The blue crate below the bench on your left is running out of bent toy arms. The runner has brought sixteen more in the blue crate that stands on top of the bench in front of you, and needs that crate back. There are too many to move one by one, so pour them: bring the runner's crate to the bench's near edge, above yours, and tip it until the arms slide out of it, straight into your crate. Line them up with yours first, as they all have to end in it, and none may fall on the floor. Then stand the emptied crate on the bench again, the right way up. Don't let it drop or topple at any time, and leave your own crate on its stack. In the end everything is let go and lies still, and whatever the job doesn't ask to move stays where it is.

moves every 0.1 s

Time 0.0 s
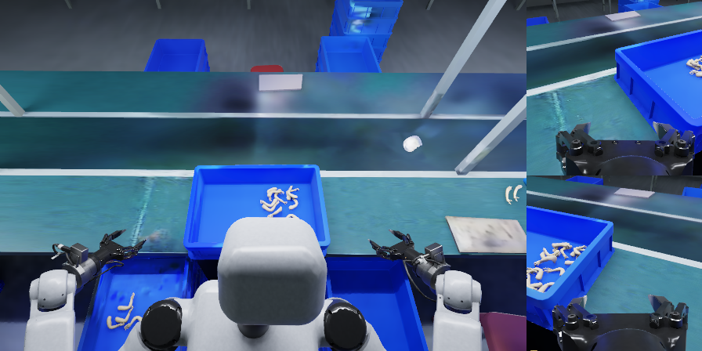C556 R607737348467558574591500540088e602709205 L389737347529560574592503461088e389703206

L500500502500501501500e498499501
L499500506501503505500e493497506
L497501513502507510500e485495512
L497501519503511514500e478492519
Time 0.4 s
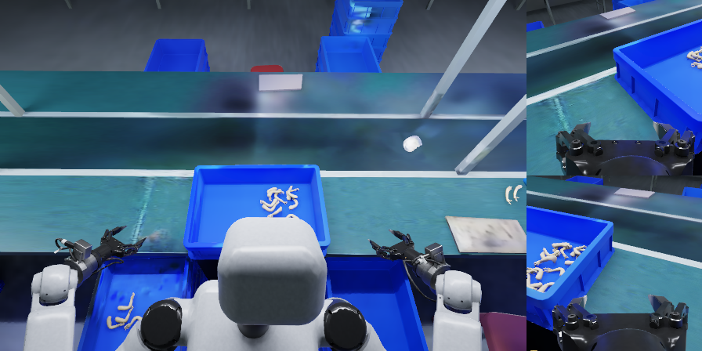C556 R607737348467558574591500540088e602709205 L388737350528561574588514455088e385702209

L499501525503515518500e472490527
L501501530504519521500e468488534
L505501536505523524500e466486541
L509503539505526526500e465484548
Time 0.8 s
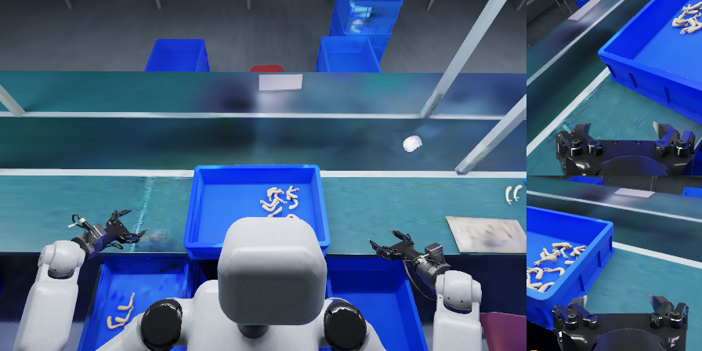C556 R607737348467558574591500540088e602709205 L390738364529566570562543434088e372697224

L515505540505529527500e467484554
L519507541504532529500e470484560
L524510541504534530500e474484566
L528511541504536529500e479485569
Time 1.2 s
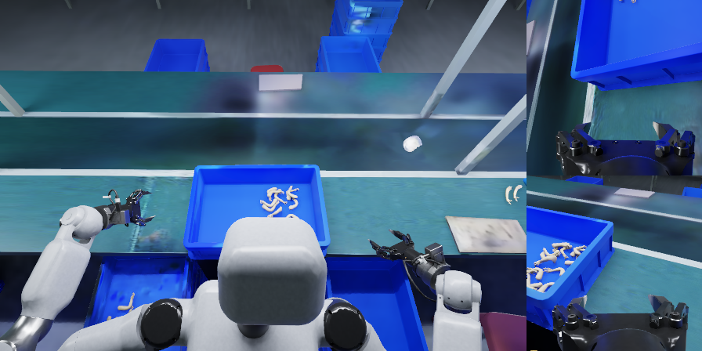C556 R607737348467558574591500540088e602709205 L399741380530574561501563423088e361690249

L529515538503536529500e486486571
L529516538503536530500e492488573
L530516536502536529500e498490573
L530515535502535528500e504492571
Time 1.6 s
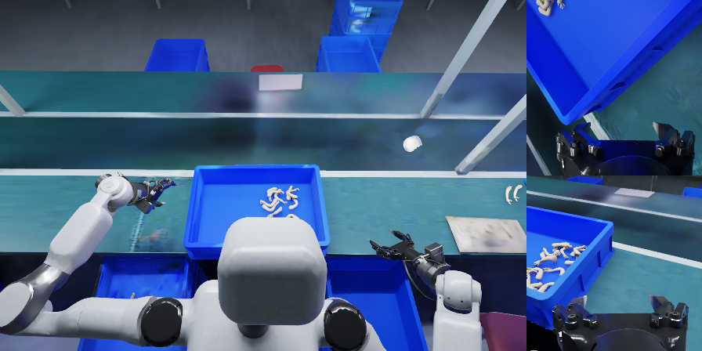C556 R607737348467558574591500540088e602709205 L409747393526582550443555439088e358686275

L527514533502532527500e509493566
L526512531501530526500e513495561
L524511528501527524500e516496556
L523507527502523521500e517498548
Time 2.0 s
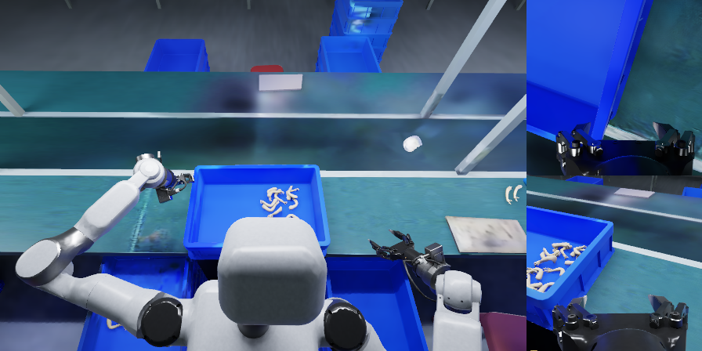C556 R607737348467558574591500540088e602709205 L420752407512589544405523479088e364684302

L519505523502519518500e517499540
L517503519501515514500e515500532
L512502514501511510500e512500523
L507501508501506506500e507500513
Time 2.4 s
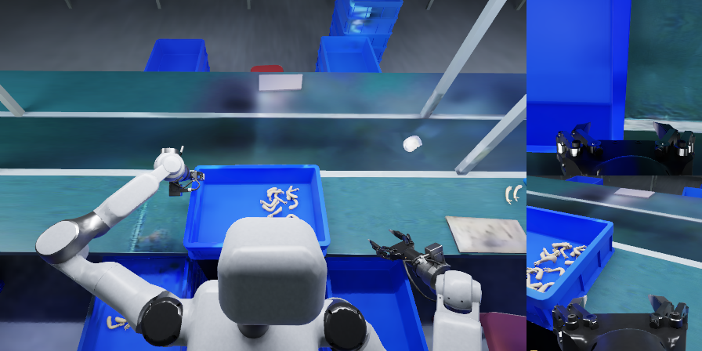C556 R607737348467558574591500540088e602709205 L426753414504589545400505499088e369683314

L502501503500502502500e503500505
hold
hold
hold
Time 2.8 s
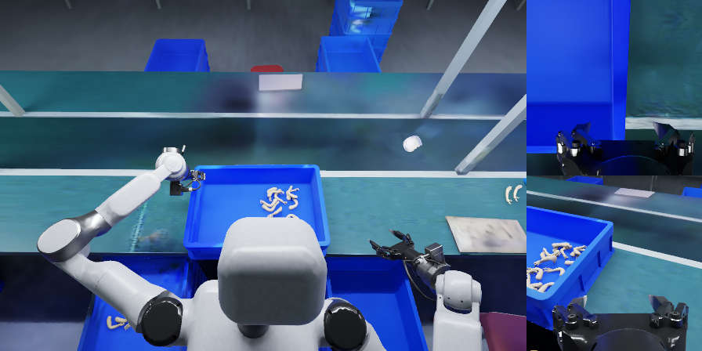C556 R606737348467558574591500540088e603708205 L426753415503589545400503500088e370683315

hold
R500499501e501499500
R499497505501500500500e503498502
R498494511502501499500e506496504
R495491517503501499500e509494506
R492488521504501500500e512492509
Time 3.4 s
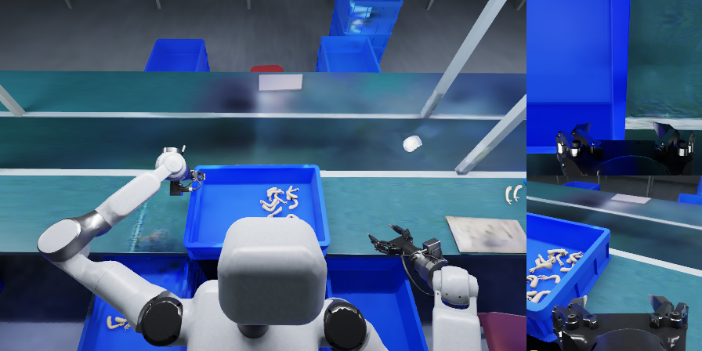C556 R606734354469555577592498539088e606707207 L426753415503589545400503500088e370683315

R490486524504501500500e514490511
R488485527504501500500e517488513
R486485529504502500500e518487516
R484486530504503501500e518487517
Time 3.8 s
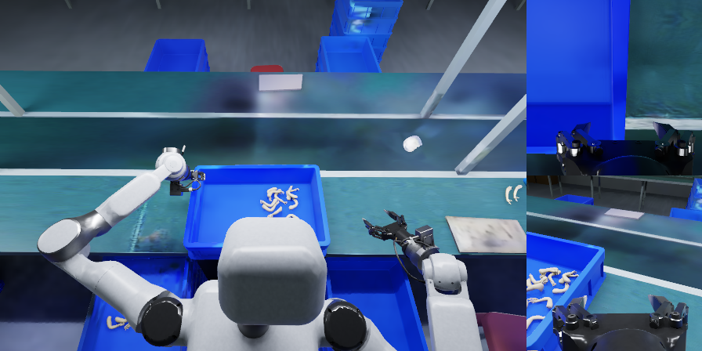C556 R602727366472550582594496535088e612702213 L426753415503589545400503500088e370683315

R481487530503503501500e519486520
R479489529502503502500e520486522
R477493527501504503500e519486524
R477497525500505503500e518486526
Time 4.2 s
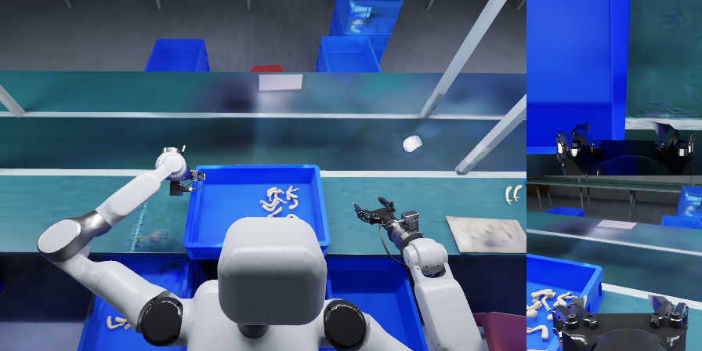C556 R595723378476547585596499528088e621696223 L426753415503589545400503500088e370683315

R475502522499505503500e518486528
R475506518497505503500e517487529
R474512513495505503500e516488531
R475516509493505502500e515490532
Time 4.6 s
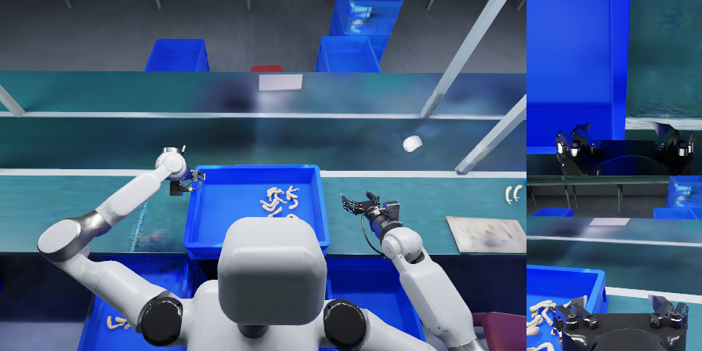C556 R586727385482550585598505518088e627691235 L426753415503589545400503500088e370683315

R475521504492505501500e513491533
R476524500491505501500e511492533
R477527495490504500500e510493532
R479527491490504499500e508494531
